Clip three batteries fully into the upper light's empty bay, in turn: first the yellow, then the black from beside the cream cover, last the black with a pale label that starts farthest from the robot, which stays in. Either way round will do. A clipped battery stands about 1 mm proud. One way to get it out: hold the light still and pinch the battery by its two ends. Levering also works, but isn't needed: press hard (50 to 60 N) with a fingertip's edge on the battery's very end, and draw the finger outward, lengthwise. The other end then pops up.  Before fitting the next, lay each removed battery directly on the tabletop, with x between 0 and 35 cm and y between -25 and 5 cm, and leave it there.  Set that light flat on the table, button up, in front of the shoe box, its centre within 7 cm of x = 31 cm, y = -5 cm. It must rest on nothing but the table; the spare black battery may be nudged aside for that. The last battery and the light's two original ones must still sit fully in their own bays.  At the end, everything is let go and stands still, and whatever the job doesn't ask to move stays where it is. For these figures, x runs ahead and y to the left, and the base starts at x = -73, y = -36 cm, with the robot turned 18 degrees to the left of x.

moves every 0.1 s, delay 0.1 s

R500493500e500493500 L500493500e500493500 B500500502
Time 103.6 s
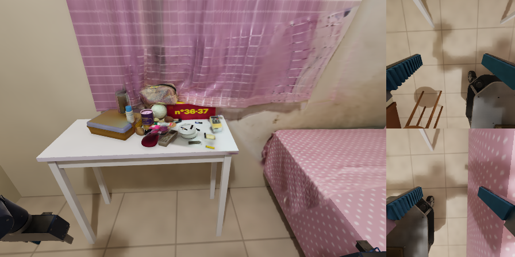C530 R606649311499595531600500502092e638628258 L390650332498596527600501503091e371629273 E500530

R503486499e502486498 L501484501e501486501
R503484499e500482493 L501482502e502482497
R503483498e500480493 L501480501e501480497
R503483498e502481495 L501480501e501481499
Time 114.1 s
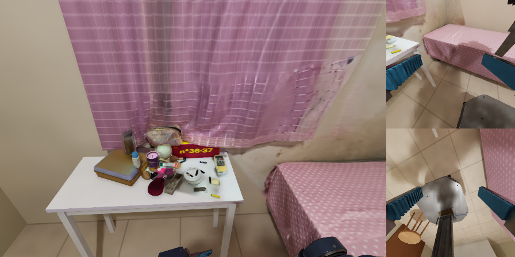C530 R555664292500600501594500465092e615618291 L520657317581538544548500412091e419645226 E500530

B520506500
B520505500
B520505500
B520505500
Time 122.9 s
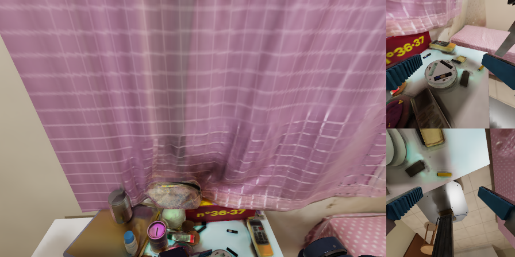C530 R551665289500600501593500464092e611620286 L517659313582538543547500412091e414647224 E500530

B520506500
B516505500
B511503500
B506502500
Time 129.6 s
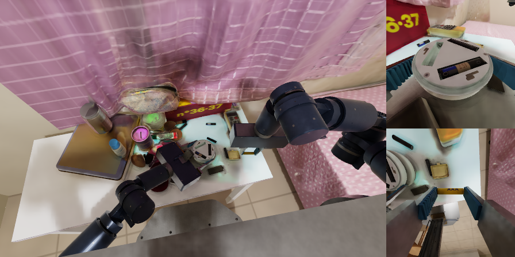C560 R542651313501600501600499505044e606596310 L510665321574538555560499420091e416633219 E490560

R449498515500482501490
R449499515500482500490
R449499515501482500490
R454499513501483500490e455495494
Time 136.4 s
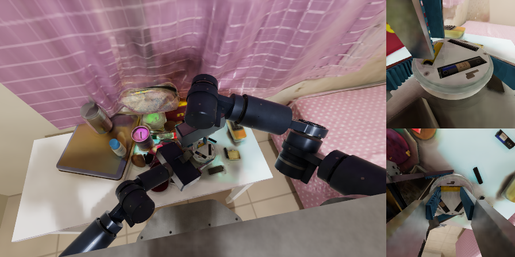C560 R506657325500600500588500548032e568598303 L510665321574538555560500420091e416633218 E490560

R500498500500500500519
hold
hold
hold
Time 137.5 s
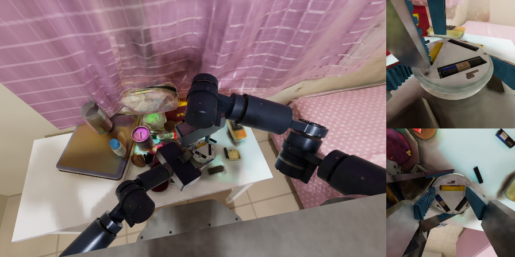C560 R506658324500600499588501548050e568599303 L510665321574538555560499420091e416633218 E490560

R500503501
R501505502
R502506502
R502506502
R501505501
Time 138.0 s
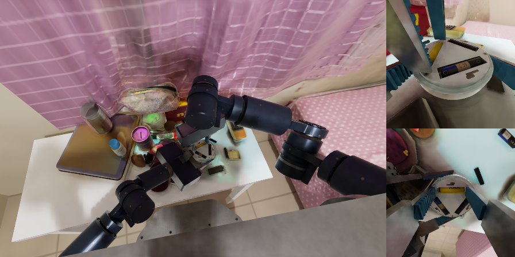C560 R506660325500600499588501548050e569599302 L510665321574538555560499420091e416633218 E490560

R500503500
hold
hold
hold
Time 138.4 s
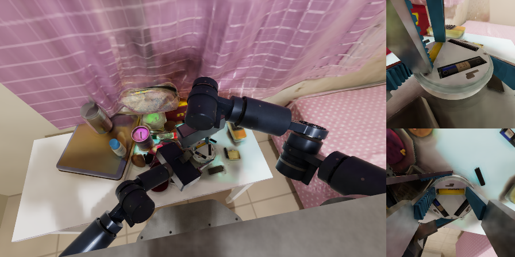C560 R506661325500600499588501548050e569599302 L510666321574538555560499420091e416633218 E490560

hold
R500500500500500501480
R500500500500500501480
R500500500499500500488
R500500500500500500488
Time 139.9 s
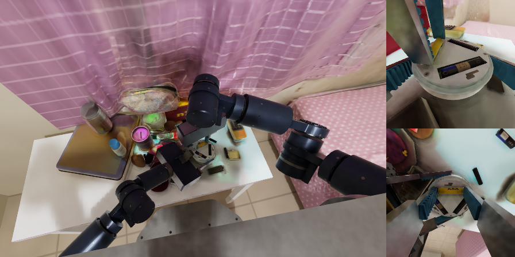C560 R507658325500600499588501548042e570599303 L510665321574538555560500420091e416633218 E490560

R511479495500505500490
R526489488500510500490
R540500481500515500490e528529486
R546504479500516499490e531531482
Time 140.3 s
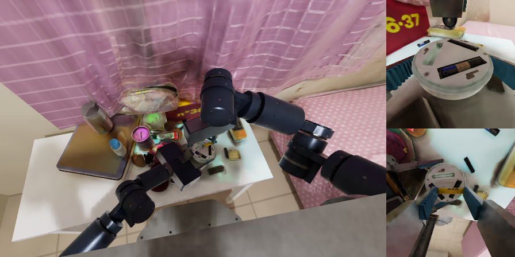C560 R517653319499600499594502534042e577604301 L510665321574538555560499420091e416633218 E490560

R546504478500517499490
R546504478500517499490
R546505479500517499490
R532517486500512500490
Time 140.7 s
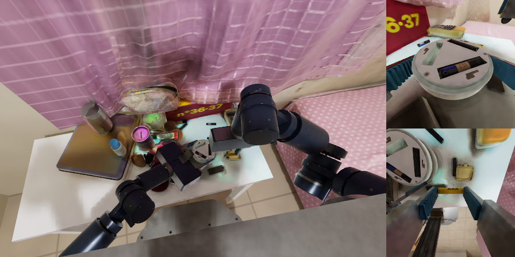C560 R534654311499600500599501512042e588614294 L510665321574538555560499420091e416633219 E490560

R519528491500507500490e531508489
R509531495500503499490e524503495
R503531499
R501522500
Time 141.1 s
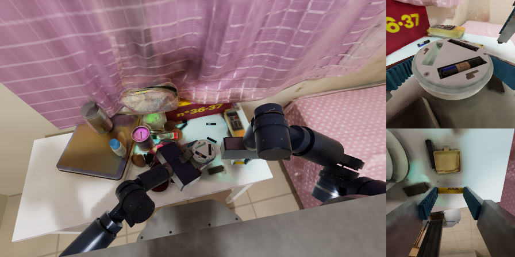C560 R541667308500600500600500502042e599619289 L510665321574538555560499420091e416633218 E490560

R501514500
R500510500
R500507500
R500503500
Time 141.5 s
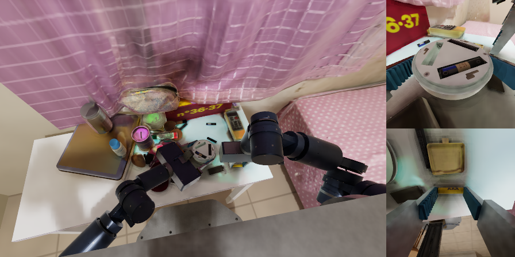C560 R541672308500600500600500502042e601620287 L510665321574538555560499420091e416633218 E490560

hold
R500500500500500500514
R500500500500500500514
R501500500500500500505
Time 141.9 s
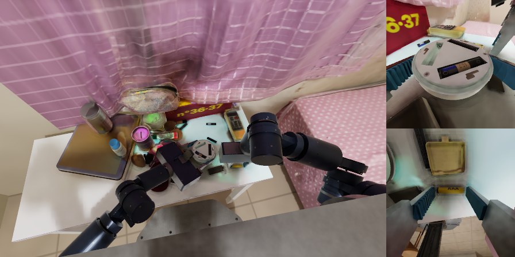C560 R541672308500600500600500502056e601620287 L510665321574538555560499420091e416633218 E490560

hold
hold
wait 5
R500492500
R500485500
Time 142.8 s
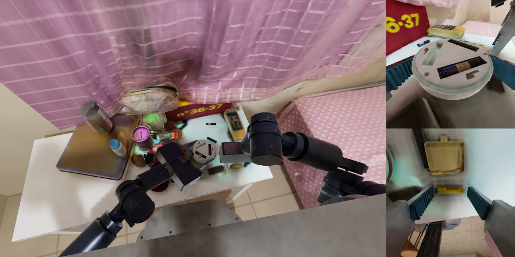C560 R542672308500600500600500502056e601620287 L510665321574538555560499420091e416633218 E490560

R498475502500504500500
R497467503500508500500
R495476506500516500500
R494488508500524500500
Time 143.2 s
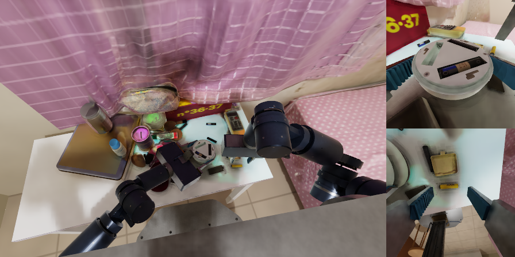C560 R542662309501600500600499491056e597618289 L510665321574538555560499420091e416633218 E490560

R493495508500526500500
R493499509500526500500e493497503
R493500509500527500500e495497504
R493499509501527500500
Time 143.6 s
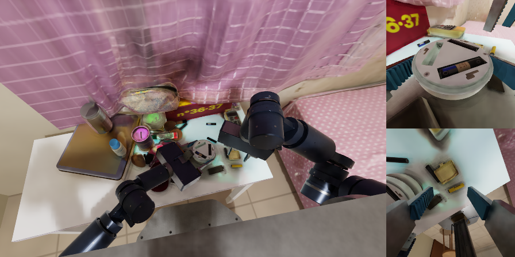C560 R539660313501600500588499452056e592618290 L510665321574538555560499420091e416633218 E490560

R493499508501526500500
R494500509500526500500
R493500509500526500500
R493499508500526500505e491497502
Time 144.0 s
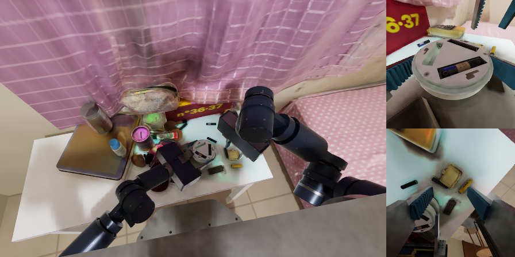C560 R536660318501600501556500417056e587618289 L510665321574538555560499420091e416633218 E490560

R493499508500526500505e492497503
R494499509500526500500
R495507506500519500500
R496514504500512500500
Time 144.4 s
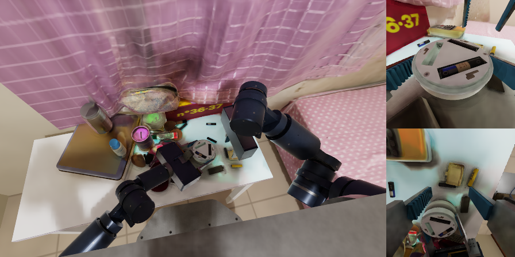C560 R534660320501600500526500403061e583617289 L510665321574538555560499420091e416633218 E490560

R498514502500506500500
R500512500
R500506500
hold
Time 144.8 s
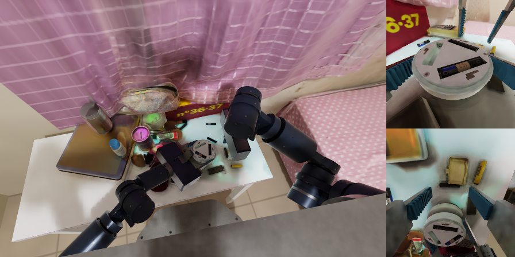C560 R532665321500600500518500402061e583619287 L510665321574538555560499420091e416633218 E490560

hold
hold
R499505500500500500505
R498510500500500500505
R498511500
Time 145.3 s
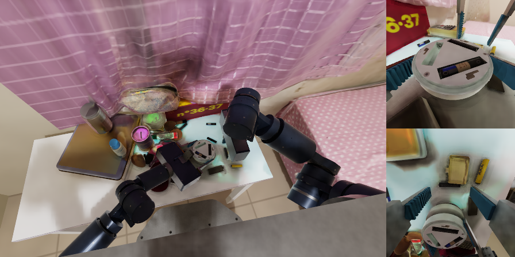C560 R532667321500600500518500402065e583619286 L510665321574538555560499420091e416633218 E490560

R499510501
R500508500
R500507500
R500506500
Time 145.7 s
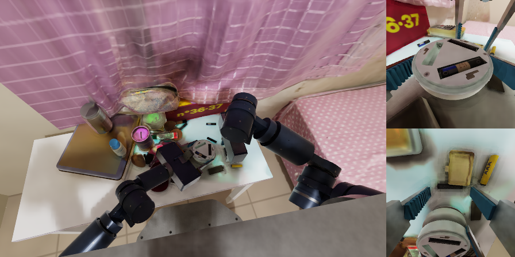C560 R531671321500600500518500402065e583620285 L510665321574538555560499420091e416633218 E490560

R500506500
R500503500
hold
R500500500500500500465
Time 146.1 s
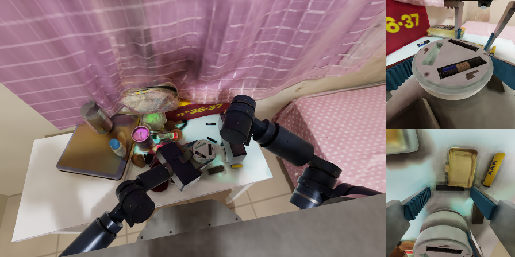C560 R531673321500600500518500402065e584620285 L510665321574538555560499420091e416633218 E490560

R500500500500500500465
R500500500500500500482
R500500500500500500488
R500500500500500500488
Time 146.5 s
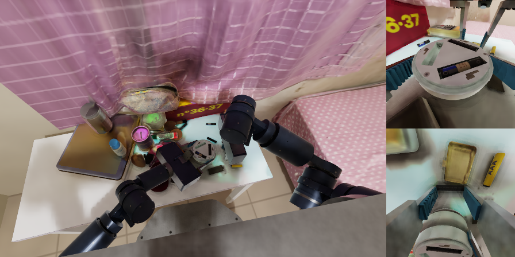C560 R531673321500600500518500402042e584620285 L510665321574538555560499420091e416633218 E490560

R500500500500500500488
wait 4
R500492500500499500490
R500485500500497500490
R500472500500493501490
R500460500500491501490
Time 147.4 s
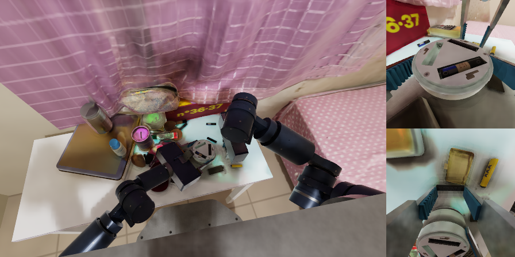C560 R532667322501600500523500403042e583618288 L510665321574538555560499420091e416633218 E490560

R497457501500486500490
R494456501500480500490
R490472501500476500490
R486489501500472500490
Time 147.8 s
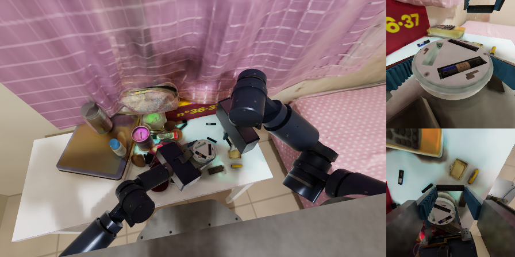C560 R531652322501600500546500411042e580612294 L510665321574538555560499420091e416633218 E490560

R484496501500472501490e503484518
R484498501500472501490e503484518
R486499502500472500490
R485499502500472500490
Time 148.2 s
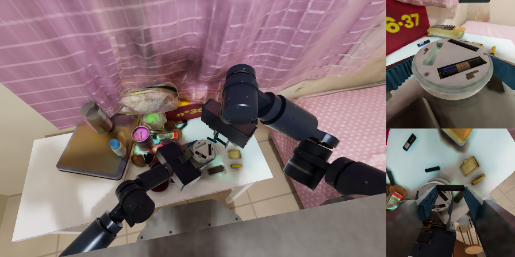C560 R523650322500600500580500440042e579606301 L510665321574538555560499420091e416633218 E490560

R485499501500472500490
R485499501500473501490
R485499501500473501490
R484499501501472500490
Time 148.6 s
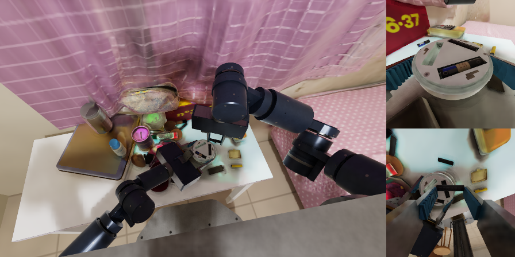C560 R518650323500600499598500480042e577601305 L510665321574538555560499420091e416633218 E490560

R484499501500472500490
R484499501500472500490
R485499501500473501490e487494499
R485499501500474501490e486496497
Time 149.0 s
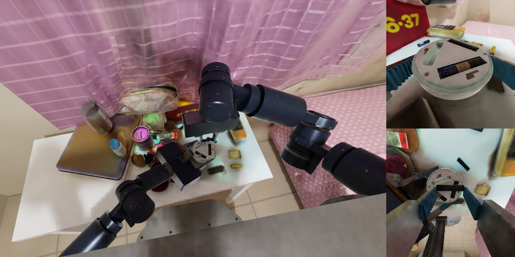C560 R511650324500600499597500525042e573596307 L510665321574538555560499420091e416633218 E490560

R489507500500482500490
R494514500500490500490
R497514500500496500490
R499513499
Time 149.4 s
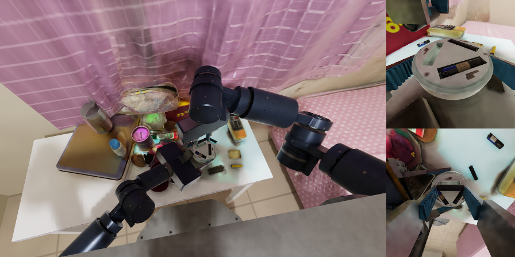C560 R507654324500600499588500547042e570596306 L510665321574538555560499420091e416633218 E490560

R500507500e499507494
Re498505495
hold
hold
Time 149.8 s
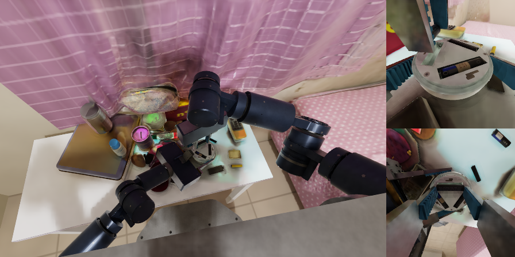C560 R507656324500600499588500547042e570598304 L510665321574538555560499420091e416633218 E490560

hold
R501503499
R501508499500499501490
R500509499
R500507499
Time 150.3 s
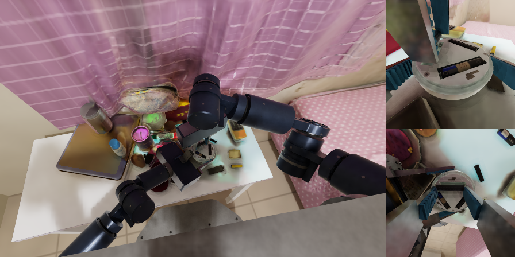C560 R506658323499600499588502548042e570599303 L510665321574538555560499420091e416633218 E490560

R501506500
R500505500
R500503500
Re498503496
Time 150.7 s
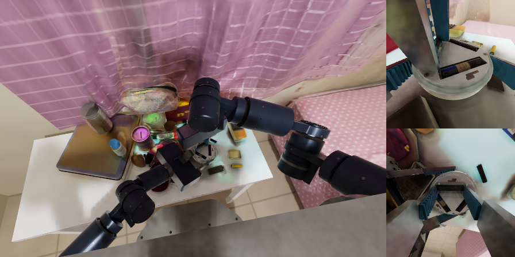C560 R506660323498600499587502548042e570600303 L510666321574538555560499420091e416633218 E490560

R500499500500500500514e497503496
R500498499500500500506
R499497501
R499495503
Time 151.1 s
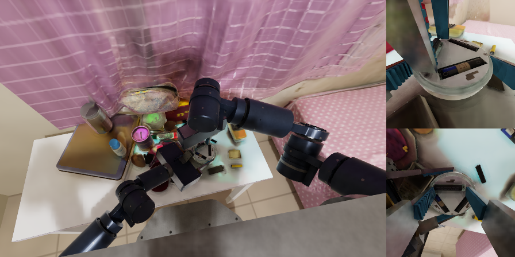C560 R506660323499600499587501548050e570600302 L510666321574538555560499420091e416633218 E490560

R499494503
R498494503
R499497502500500500477
R500500500500500500477
